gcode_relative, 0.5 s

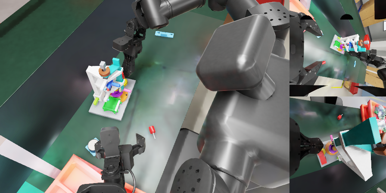R 457 -167 116, 0 35 -94, 99 -10 -3, 0. L 297 136 190, 40 -58 -71, -82 -57 0, 108. Camera 101 321 886, 25 -46 -85, -88 -47 0

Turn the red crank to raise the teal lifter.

T1 G91 G1 X18.1 Y-25.2 Z0.0 A0.0 B0.1 C-0.3 S0.0
T2 G91 G1 X0.0 Y0.0 Z0.0 A0.0 B0.0 C0.0 S107.7
